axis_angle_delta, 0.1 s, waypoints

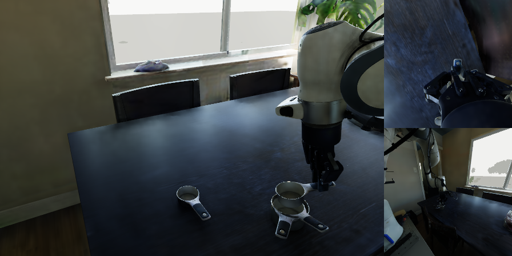R 483 21 106, -12 -15 -98, -89 45 4, 23. Camera 202 507 486, 79 -42 -45, -47 -88 0

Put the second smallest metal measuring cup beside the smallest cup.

position: 6.8 9.5 1.5; rotation: 0.06 -0.17 -0.98 38.2; gripper: 0.0
